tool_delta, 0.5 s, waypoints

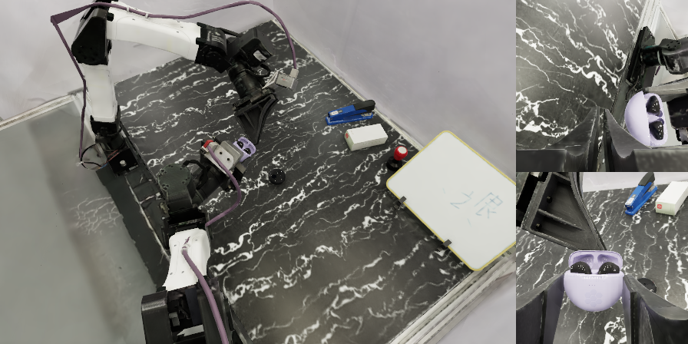R -38 614 447, 64 -4 76, 74 27 -61, 50. L -1 634 501, 44 44 -78, -32 -74 -59, 3. Camera 831, 0 84 54, 100 0 0

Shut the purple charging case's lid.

R497500499500499499457 L500502499495501504499
